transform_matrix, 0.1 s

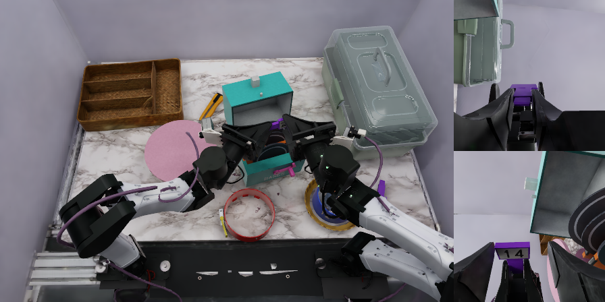R 300 -123 263, 98 20 -6, -3 -15 -99, 62. L 291 -56 262, 83 -55 8, 0 15 99, 20. Camera -156 38 956, 48 0 -88, -1 -100 -1
right matrix: 0.211 -0.031 0.977 0.300 -0.967 -0.155 0.203 -0.123 0.145 -0.987 -0.062 0.263; gripper: 0.062
left matrix: 0.552 0.005 0.834 0.291 0.825 0.147 -0.546 -0.056 -0.125 0.989 0.077 0.262; gripper: 0.020

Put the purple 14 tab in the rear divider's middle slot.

right matrix: 0.226 -0.010 0.974 0.299 -0.965 -0.138 0.223 -0.119 0.132 -0.990 -0.041 0.272; gripper: 0.063
left gripper: 0.000
